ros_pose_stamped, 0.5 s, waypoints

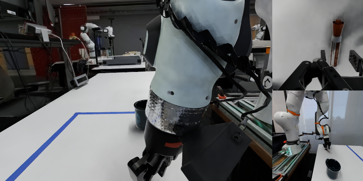R 377 181 36, 19 -19 -96, 70 72 0, 49. Camera 374 436 310, 11 -95 -28, -99 -11 -4
pose: {position: {x: 0.3774, y: 0.1808, z: 0.0358}, orientation: {x: 0.371, y: 0.918, z: -0.053, w: 0.126}}
gripper: {position: 0.0489}

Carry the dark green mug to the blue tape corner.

pose: {position: {x: 0.3642, y: 0.0265, z: 0.1239}, orientation: {x: 0.441, y: 0.896, z: -0.017, w: 0.041}}
gripper: {position: 0.0550}
